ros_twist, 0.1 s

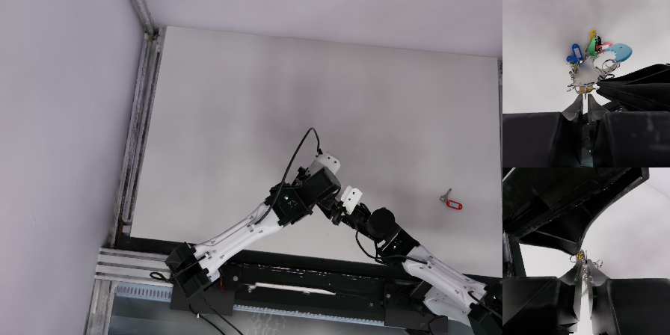R 229 29 203, 45 88 -12, 89 -46 0, 1. L 232 63 211, 44 -24 -86, -47 -88 0, 3. Camera 11 173 1369, 23 3 -97, 11 -99 0

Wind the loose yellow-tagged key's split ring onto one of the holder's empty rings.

right_twist: {linear: {x: -0.017, y: 0.009, z: 0.002}, angular: {x: 0.00, y: -0.04, z: -0.01}}
right_gripper: {position: 0.000}
left_twist: {linear: {x: 0.000, y: 0.000, z: 0.000}, angular: {x: 0.00, y: 0.00, z: 0.00}}
left_gripper: {position: 0.000}
